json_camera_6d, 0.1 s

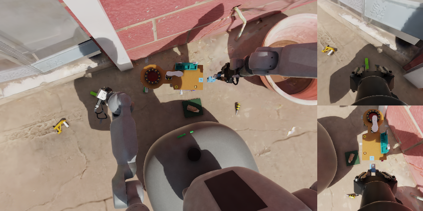R 290 -141 956, -27 5 96, 3 -100 6, 13. L -323 -68 1053, -54 -19 82, 43 -90 7, 36. Camera 1142, 0 -5 -100
{"right": {"position": [0.290, -0.141, 0.956], "rotation": [-0.963, -0.040, -0.267, 0.026, -0.998, 0.055], "gripper": 0.013}, "left": {"position": [-0.323, -0.068, 1.053], "rotation": [-0.724, -0.386, -0.572, 0.426, -0.902, 0.069], "gripper": 0.036}}

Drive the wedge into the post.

{"right": {"position": [0.291, -0.140, 0.966], "rotation": [-0.963, -0.037, -0.266, 0.023, -0.998, 0.056], "gripper": 0.000}, "left": {"position": [-0.319, -0.059, 1.061], "rotation": [-0.756, -0.376, -0.536, 0.404, -0.912, 0.069], "gripper": 0.036}}
